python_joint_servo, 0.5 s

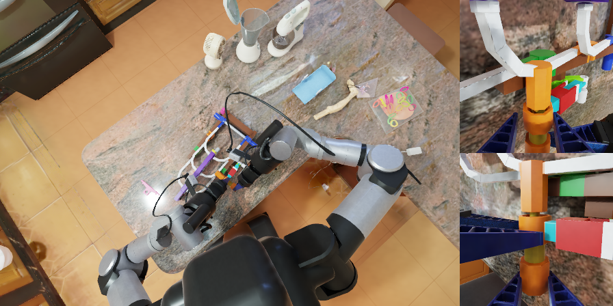R joints -43 -80 53 -117 -120 54 -86, 236 -117 49, -14 70 -70, 33 -63 -70, 25. L joints -40 31 -52 -133 34 78 -21, 269 -91 47, 30 -58 -76, 34 -67 66, 35. Camera 223 -84 960, 15 -7 -99, -43 -90 0
right.servo_j([-0.759, -1.402, 0.926, -2.050, -2.095, 0.950, -1.506])
right.gripper.move(0.025)
left.servo_j([-0.705, 0.542, -0.905, -2.323, 0.599, 1.354, -0.369])
left.gripper.move(0.035)

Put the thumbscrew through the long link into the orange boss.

right.gripper.move(0.000)
left.servo_j([-0.666, 0.636, -0.786, -2.479, 0.714, 1.413, -0.449])
